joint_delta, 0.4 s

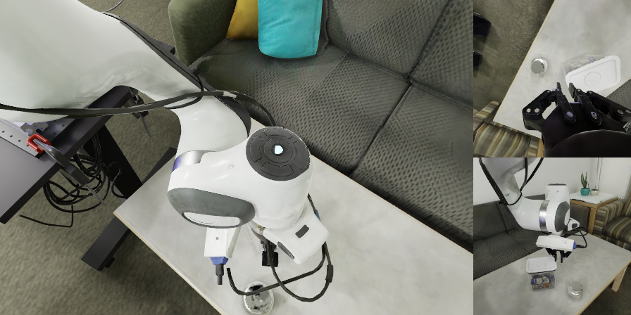R joints -32 62 28 -95 -48 151 -2, 648 -48 217, 6 2 -100, -40 92 -1, 27. Camera 665 -222 814, -25 46 -85, 88 48 0

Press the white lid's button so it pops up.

R518453519417460493438480
